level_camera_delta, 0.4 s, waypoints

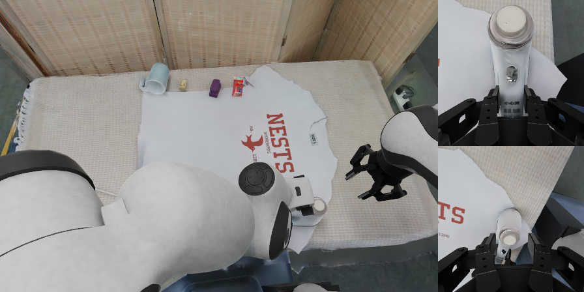R 346 640 220, -25 96 -11, 40 0 -92, 44. L 194 776 186, 38 92 3, 9 0 -100, 28. Camera 844, 0 89 46, 100 0 0

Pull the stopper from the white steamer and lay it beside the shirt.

R442545480503489495501 L499503500499500500472
